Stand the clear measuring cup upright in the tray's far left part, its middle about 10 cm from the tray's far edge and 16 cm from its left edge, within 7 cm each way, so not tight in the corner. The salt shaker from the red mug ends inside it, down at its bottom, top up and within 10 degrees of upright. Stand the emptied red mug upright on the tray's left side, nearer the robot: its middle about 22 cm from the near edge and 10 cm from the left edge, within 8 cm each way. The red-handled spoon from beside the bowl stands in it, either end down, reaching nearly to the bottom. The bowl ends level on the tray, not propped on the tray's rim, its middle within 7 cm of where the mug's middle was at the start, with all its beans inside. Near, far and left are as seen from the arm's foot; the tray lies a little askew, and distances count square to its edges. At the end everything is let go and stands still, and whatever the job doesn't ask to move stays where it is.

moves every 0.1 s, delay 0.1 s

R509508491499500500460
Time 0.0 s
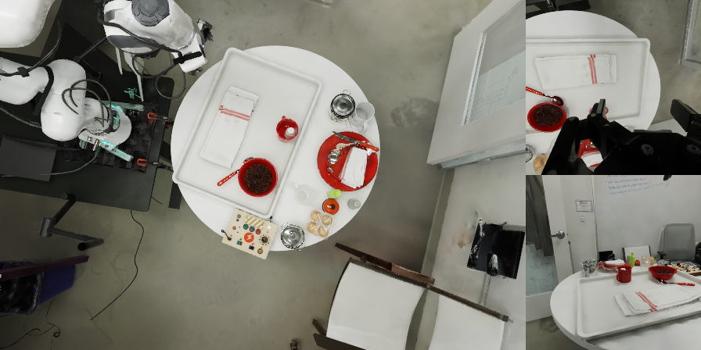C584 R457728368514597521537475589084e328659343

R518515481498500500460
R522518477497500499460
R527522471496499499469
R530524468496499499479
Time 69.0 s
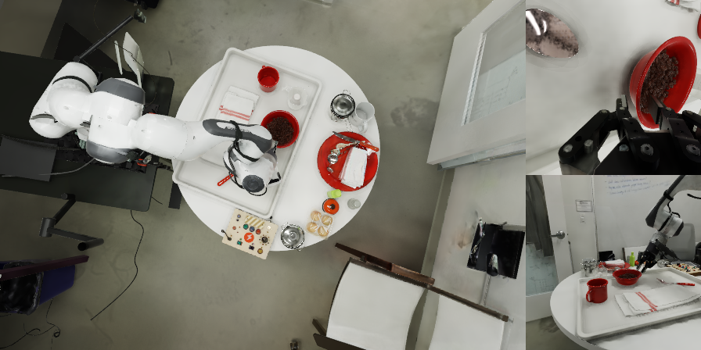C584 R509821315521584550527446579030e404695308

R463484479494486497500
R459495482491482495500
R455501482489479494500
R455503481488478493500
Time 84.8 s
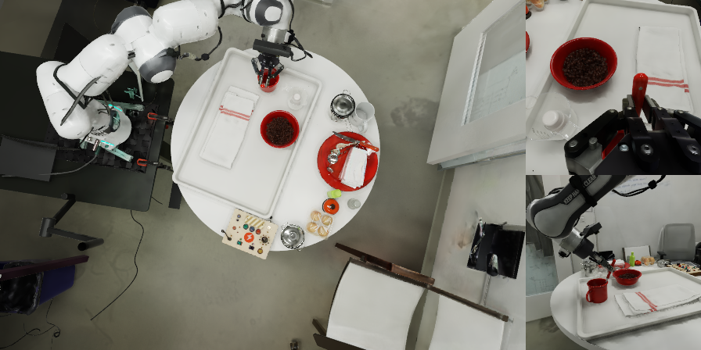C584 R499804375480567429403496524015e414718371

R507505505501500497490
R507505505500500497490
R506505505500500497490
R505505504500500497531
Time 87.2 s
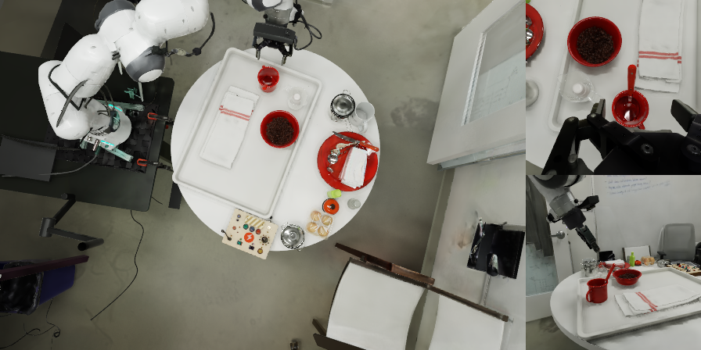C584 R506784388488586451403501526085e411703366

R493497497
R495498498
R497500499
hold
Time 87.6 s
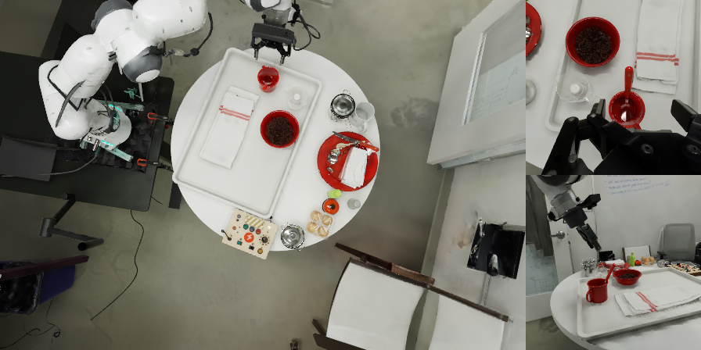C584 R504783387487587452403499524085e410701365

R500502500
R501502501
hold
R502500500
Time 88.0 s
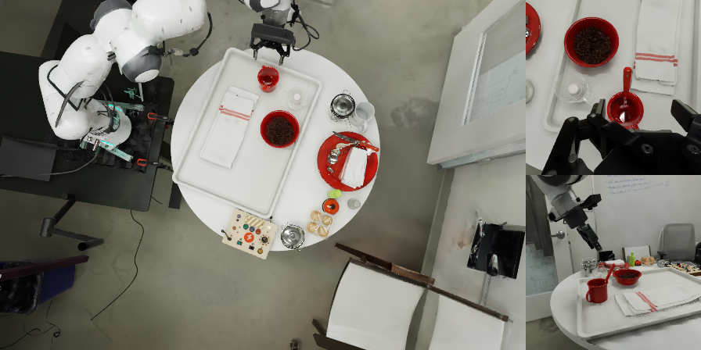C584 R504783387487587452403499524085e410700364

R502500500
R502500500
hold
hold
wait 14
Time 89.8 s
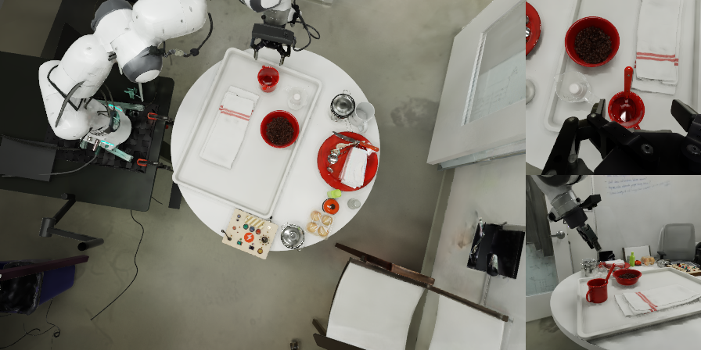C584 R504783387487587452403499524085e410701364

hold
hold
hold
hold
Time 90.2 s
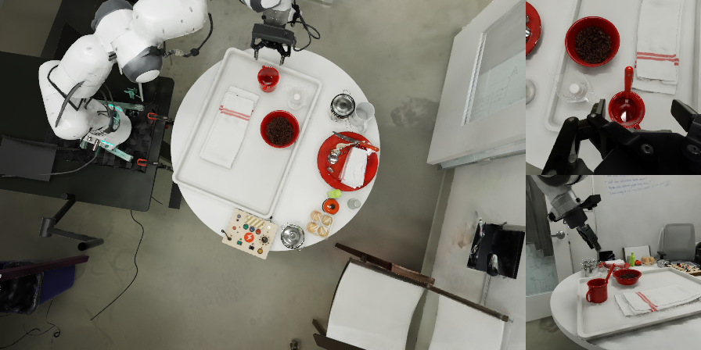C584 R504783387487587452403499524085e410701364

hold
hold
hold
hold
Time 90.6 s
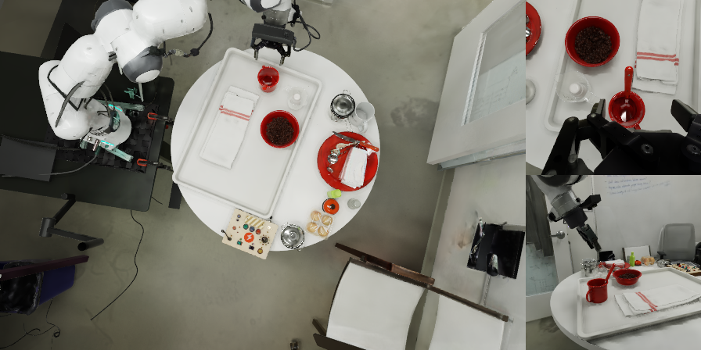C584 R504783387487587452403499524085e410701364

done
